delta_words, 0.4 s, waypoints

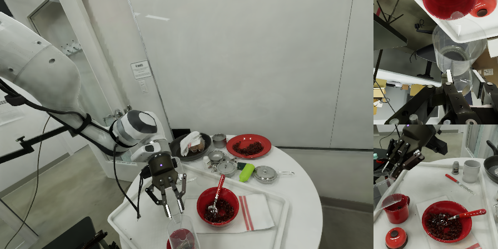R -126 378 292, 22 60 -77, 94 6 32, 26. Camera 594, -10 39 91, 97 24 0

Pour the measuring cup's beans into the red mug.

R right 18 up 43 away 2 tipaway 40 cw 2 tipleft 10 close 25
